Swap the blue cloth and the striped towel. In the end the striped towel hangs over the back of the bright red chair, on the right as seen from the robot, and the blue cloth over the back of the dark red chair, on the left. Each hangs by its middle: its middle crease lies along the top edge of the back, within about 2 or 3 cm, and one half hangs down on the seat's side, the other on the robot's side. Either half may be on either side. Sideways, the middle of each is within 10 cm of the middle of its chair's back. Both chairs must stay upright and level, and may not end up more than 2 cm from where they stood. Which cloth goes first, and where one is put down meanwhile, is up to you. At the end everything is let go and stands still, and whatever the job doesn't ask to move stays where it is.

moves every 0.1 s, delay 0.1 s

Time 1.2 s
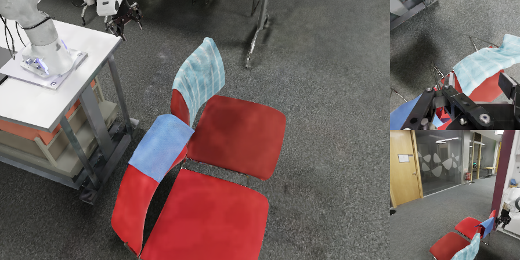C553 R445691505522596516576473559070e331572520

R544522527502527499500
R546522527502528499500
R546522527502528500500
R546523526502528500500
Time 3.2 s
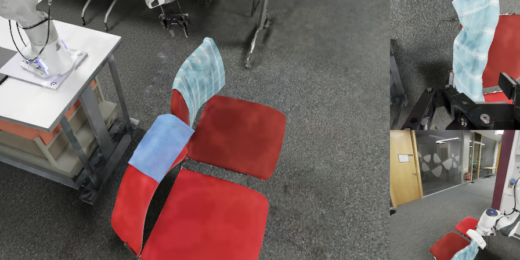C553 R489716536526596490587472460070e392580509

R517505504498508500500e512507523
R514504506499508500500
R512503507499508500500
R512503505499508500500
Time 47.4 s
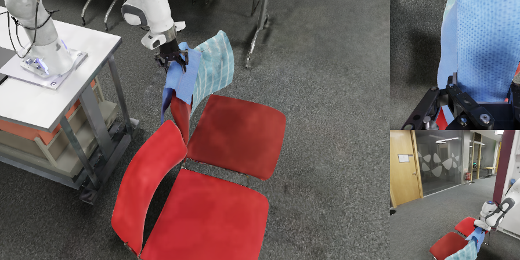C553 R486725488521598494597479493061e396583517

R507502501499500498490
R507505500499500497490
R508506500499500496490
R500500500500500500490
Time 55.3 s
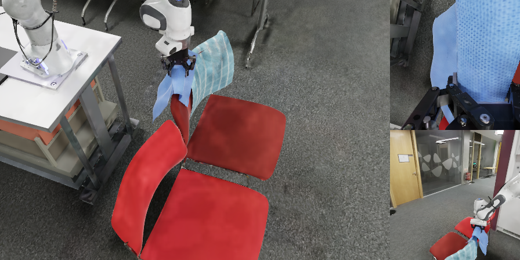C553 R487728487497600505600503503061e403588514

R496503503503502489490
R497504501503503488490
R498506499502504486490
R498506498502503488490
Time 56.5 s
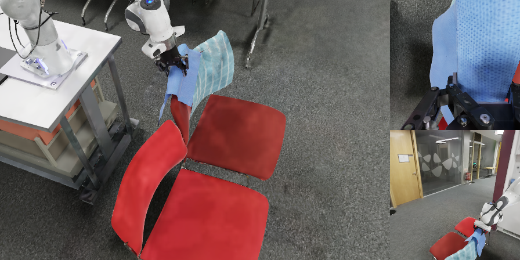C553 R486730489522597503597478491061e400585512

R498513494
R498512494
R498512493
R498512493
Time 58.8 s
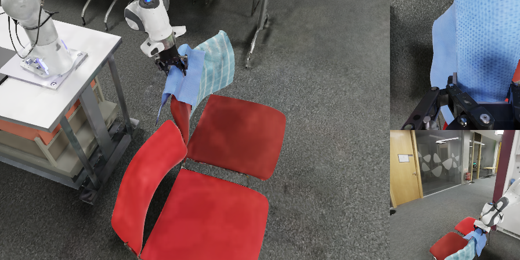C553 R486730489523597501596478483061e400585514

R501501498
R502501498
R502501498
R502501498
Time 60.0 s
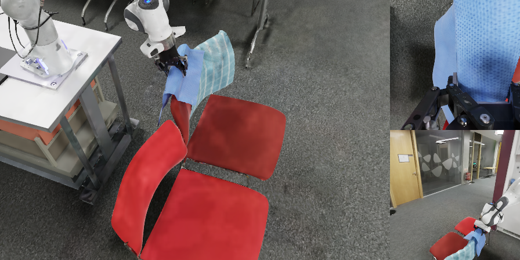C553 R486730489523597502596477484060e400585513

R501500501499491500490
R501500501499491500490
R500501498499490500490
R500501495499490500490
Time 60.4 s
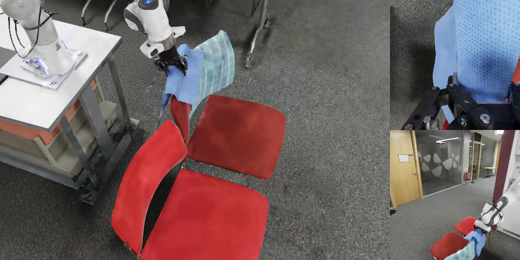C553 R486730489523597503596477485060e400585513

R500500494499491500490
R500500493499492500490
R500500493499492500490
R500500494499492500490
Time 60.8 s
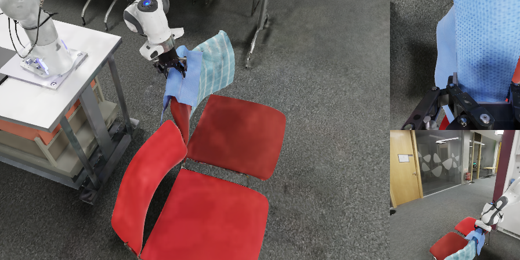C553 R485731487523597503597477489060e400585512

R500501494499492500490
R500501493499492500490
R500501494499492500490
R500501493499492500490
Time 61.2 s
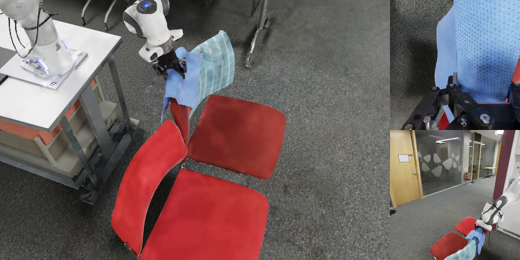C553 R485731484523597503597477491060e400585510

R501501493499492500490
R501501494499492500490
R502500494499492500490
R502500494499492500490
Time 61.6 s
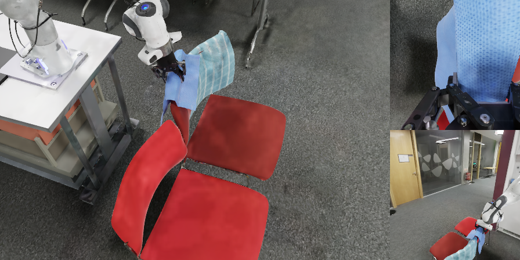C553 R484732482523597503597477493060e401585509

R503500495499492500490
R503500494499492500490
R503501494499493500490
R503501495499493500490
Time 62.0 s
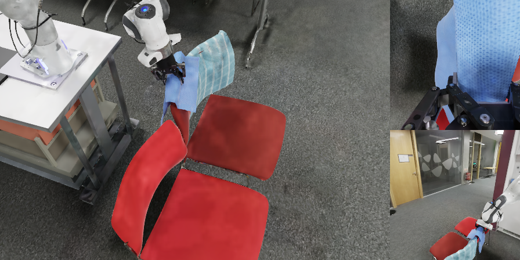C553 R484732479523597502597477494060e401586508

R503501494499493500490
R503501494499493500490
R503501494499493500490
R503501494499492500490
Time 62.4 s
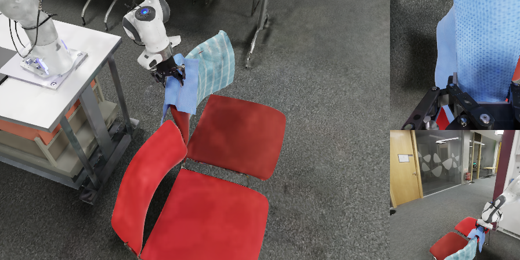C553 R484733477523597502597477495060e402586507

R503501494498492500490
R503501494498493500490
R503501494498493500490
R504501493498493500490
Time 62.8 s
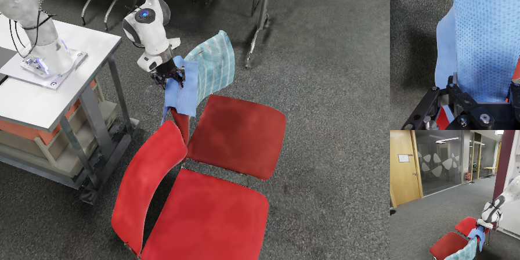C553 R483734475522597501597478496060e403587506

R504501492498492499490
R504500494498493499490
R504500497498493499490
R504499499498494499490
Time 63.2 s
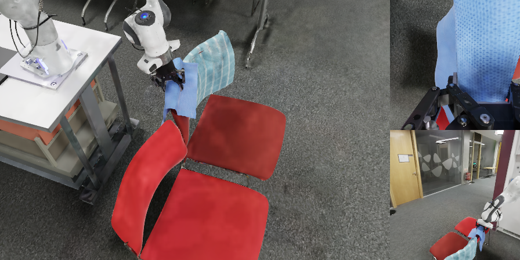C553 R483735472522597501597478498060e403588505

R504498501499494499490
R504498501499494500490
R504498501499494500490
R503498501499495500490
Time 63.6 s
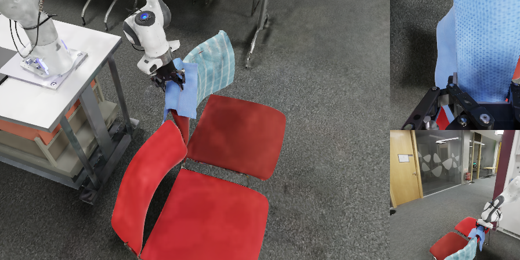C553 R484735472523597501597477499060e403588505

R502499501499496500490
hold
hold
hold
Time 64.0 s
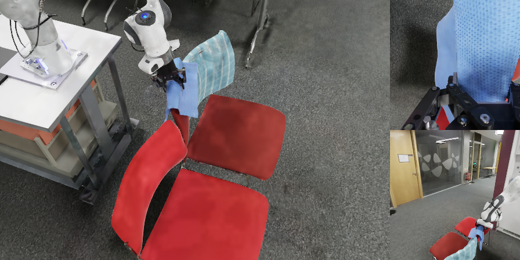C553 R484734472523597501597477503060e403588505

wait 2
R500500500500502500490
R499500499500504500490
R499500498500506499490
R499499498500508499490
R499499497500510498490
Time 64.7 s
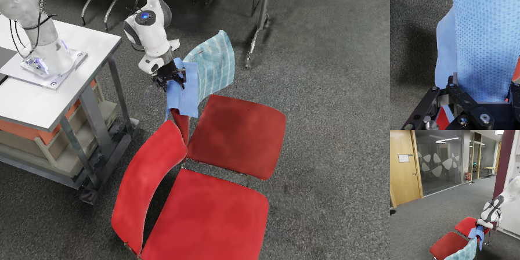C553 R484734473523597501597477502060e403588505

R499499497500511498490
R499499497499511498490
R498500498499511498490
R498500498499511498490
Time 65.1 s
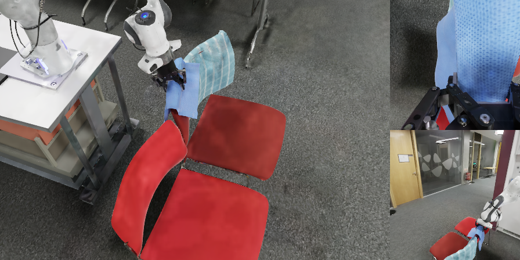C553 R485734472524597500597476496060e404588506

R497500498499511498490
R496499497499509498490
R496498498499507498490
R497498498499506498490
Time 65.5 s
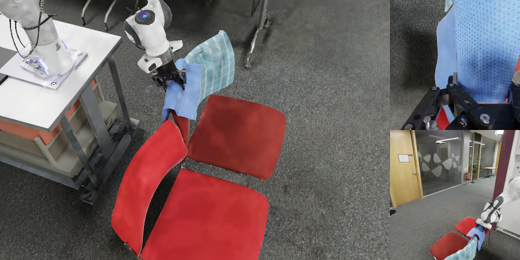C553 R485734472525597498596475490060e404588506

R497498498499505499490
R497498498499504499490
R497498499499503499490
R497498499
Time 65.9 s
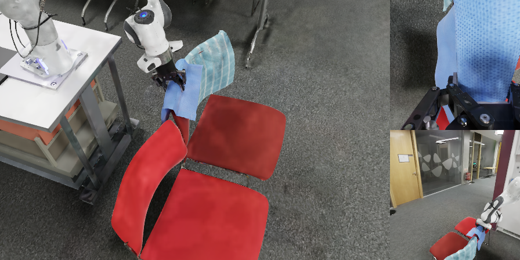C553 R485734472526597497596474487060e404588507

R498498500
R498499501
R498499501
R498498501
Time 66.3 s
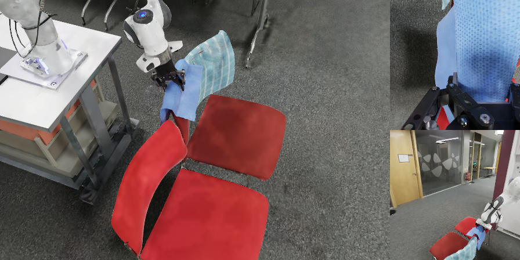C553 R484734471526596496595474486060e404588507

R499498501
R499498501
R500498501
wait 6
R499501501499501499490
R499502501497503497490
R500504501495504495490
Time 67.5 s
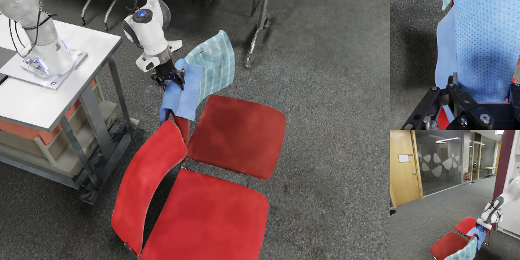C553 R484734471526596496595473485060e404588507

R501505501494504494490
R503509500494502495490
R504512496493500496490
R505514494493499496490
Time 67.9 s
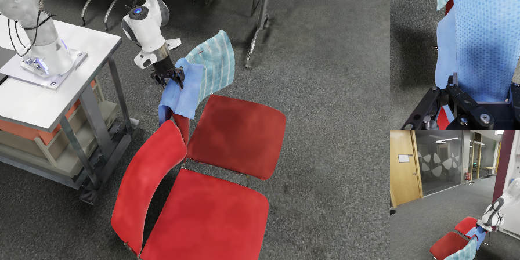C553 R484734473531594490593467483060e404588507

R505516494493499496490
R506517494494499497490
R506517494495499497490
R506513494497499498490
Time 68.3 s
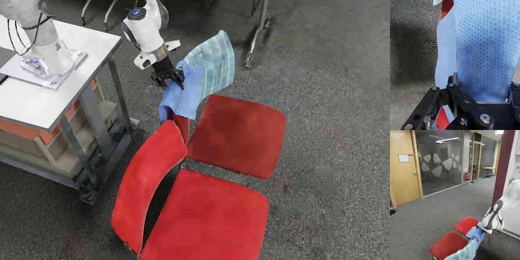C553 R485736473535593485592463485060e407591504

R508513495498499498490
R509512494498499498490
R511514495497498497490
R512516495497498497490
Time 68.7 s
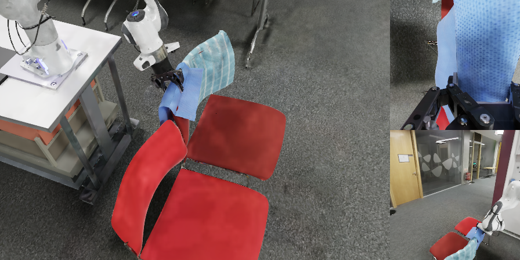C553 R484738473536592483591462486060e408593502

R512515495498498498490
R511512495
R511510496
R510508497
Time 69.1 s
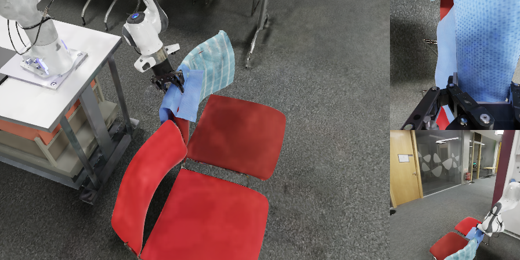C553 R485740472537591482591461487060e410595500

R510507497
R510507497
R500500500500500500490
R500500500
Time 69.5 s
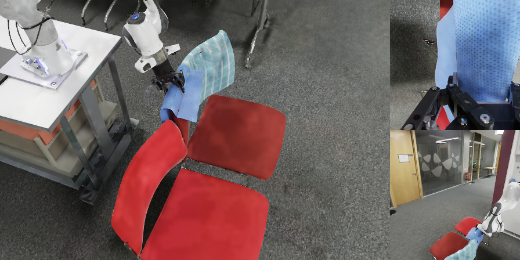C553 R486741472537591482591460487060e410595499

hold
hold
R501499500500500500514
R503499499500500500507
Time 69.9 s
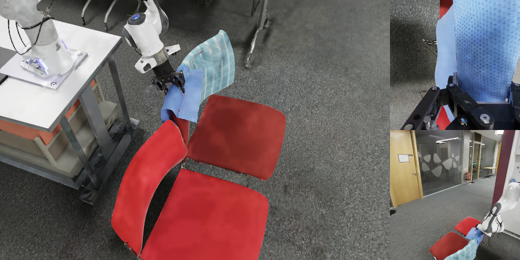C553 R486741472537591482591460487060e410595499

R505499499500500500514
R506500499500500500508
R506501499500500501513
R505502499500500501507
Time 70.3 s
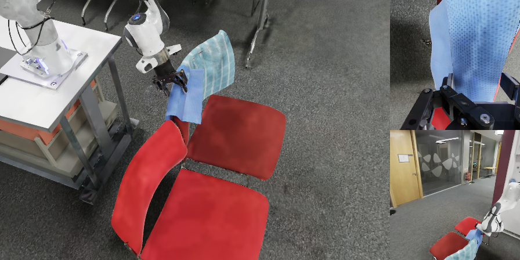C553 R487740472538591482591460487075e411596499

R505502500500500501513
R505502501501500501506
R503502501501500501505
R501501501
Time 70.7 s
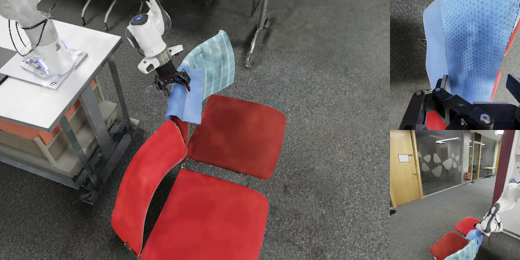C553 R489741471539590481590459488088e412597500

R500501502
R499501502
R499501502
R498501502
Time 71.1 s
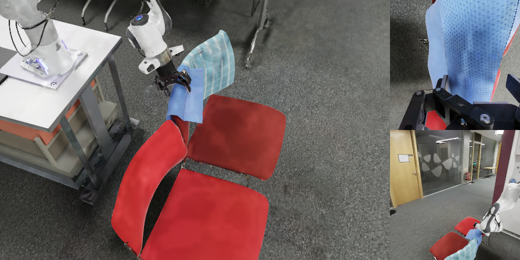C553 R490741471539590481590459488088e412597500

R499500502
R499500502
R499499502
R499499501
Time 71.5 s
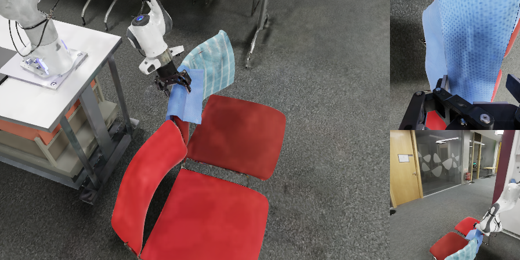C553 R490741471538591482591460488088e412597501

R499498500
R499498500
R499498500
R499498500
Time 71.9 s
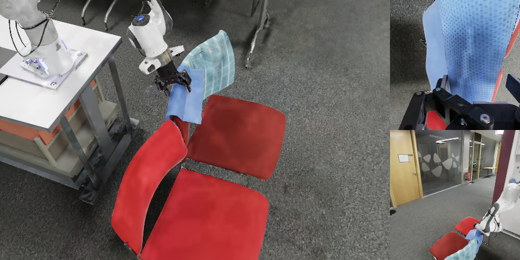C553 R490741471537591482591460487088e412597501

R499498500
R499498500
R499498500
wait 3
R498500500
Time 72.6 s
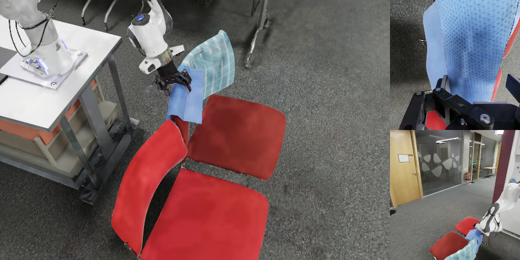C553 R490741471538591482591460487088e412597501

R498500500
R498500500
R498500500
hold
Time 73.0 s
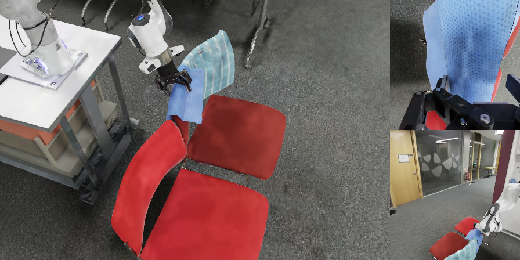C553 R490741471538591482591460487088e412597501

hold
hold
hold
hold
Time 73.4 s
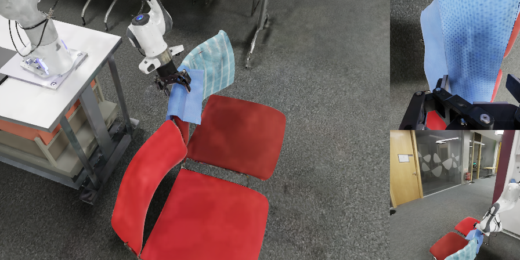C553 R489741472538591482591460488088e412596502

R500502500502500504500
R499504501504499509500
R502504501505498511500
R508502504505498511500
R510503504505498511500
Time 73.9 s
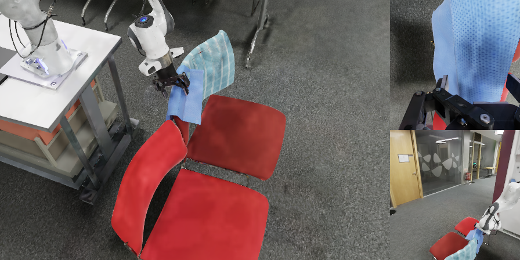C553 R487743471529595487594470487088e412595508

R508506502504499512500
R507508498503499513500
R506510495502500514500
R506513493502500515500
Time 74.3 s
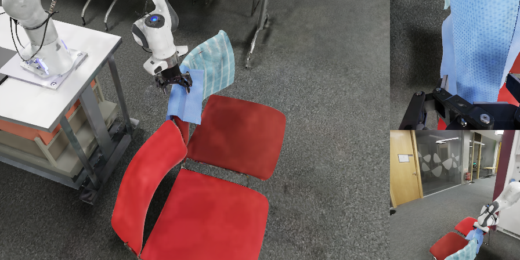C553 R487742474517598496598482488088e411595515

R507514493501500515500
R507514492500499515500
R507514492500499515500
R507515491498499512500
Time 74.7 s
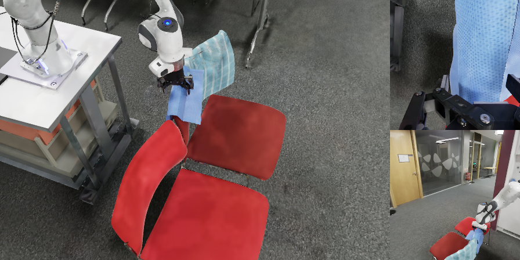C553 R485743474503600503599497489088e413597517

R508516491497500509500
R507518491495500507500
R507519491495500506500
R506518491495501505500
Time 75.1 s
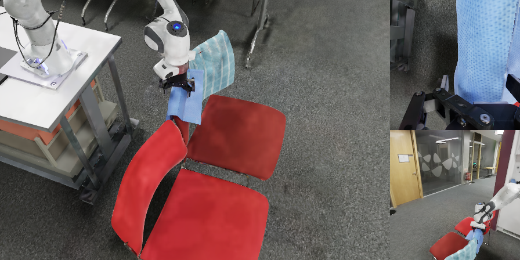C553 R485745475495600505599505490088e416601517

R506517491495501505500
R506517491495501505500
R506517490495500505500
R506514490495500504500
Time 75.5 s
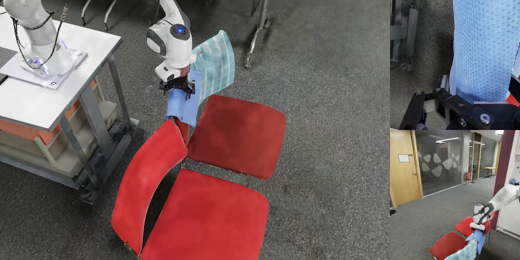C553 R485748475492600505599508490088e418603517

R506512490495500503500
R506509490495501503500
R506508490495501502500
R506507491495501502500
